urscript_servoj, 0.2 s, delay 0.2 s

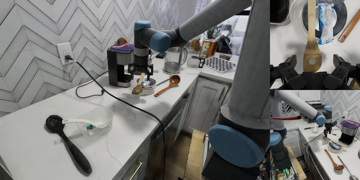R joints -200 -80 115 -131 -95 44, 524 -72 135, 6 -11 -99, -90 -44 0, 80. Camera 143 507 472, 50 -70 -52, -80 -60 3
servoj([-3.4924, -1.3943, 2.0133, -2.2825, -1.6580, 0.7596])
rq_move(15)

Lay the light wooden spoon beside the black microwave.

servoj([-3.4871, -1.3449, 2.0138, -2.2646, -1.5978, 0.7752])
rq_move(12)
